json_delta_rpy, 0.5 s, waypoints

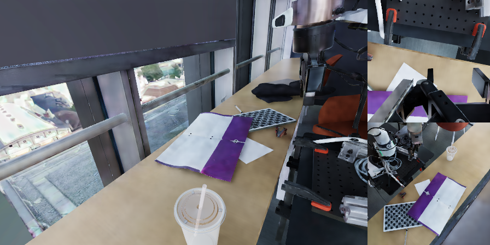R 348 58 255, -8 -7 -99, -22 97 -5, 52. Camera 325 586 414, 58 -70 -42, -80 -60 -9

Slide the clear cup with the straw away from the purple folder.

{"arm": {"position": {"x": 76.0, "y": 141.6, "z": -115.7}, "rotation": {"roll": -5.2, "pitch": -11.5, "yaw": 34.2}}}
